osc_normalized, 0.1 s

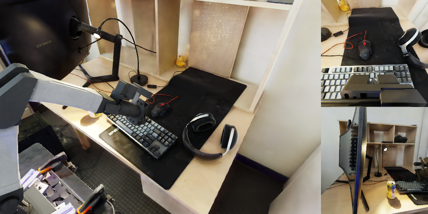R 487 -92 66, 72 -13 -68, -19 -98 0, 0. Camera 84 -471 621, 62 44 -65, 56 -83 -2

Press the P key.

[-0.010, -0.005, -0.053, 0.009, 0.024, -0.002, 1.00]
